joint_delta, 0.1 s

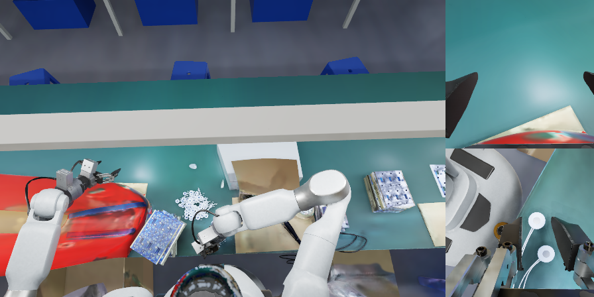R joints 32 63 -88 123 51 -37 -26, 198 66 22, -21 37 -91, 87 50 0, 31. L joints 95 -10 -66 -100 -66 35 25, 528 447 195, 73 -32 -60, -39 -92 1, 98. Camera 76 -39 1175, 47 0 -88, -3 -100 -2

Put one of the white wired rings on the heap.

R525527459491532533533499
